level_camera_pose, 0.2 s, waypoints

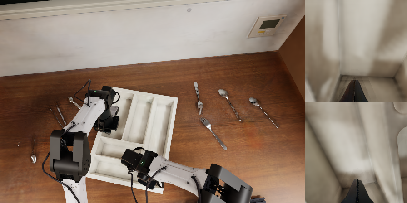R -17 878 96, 3 100 -2, 46 0 89, 0. L -213 880 286, -3 97 -22, 99 0 -11, 0. Camera 917, -2 89 45, 100 2 0
R496720274503600498546500589000 L447720322497597478599500489000

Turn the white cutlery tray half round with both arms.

R499721277505600497551500586000 L444722318498597475600500492000
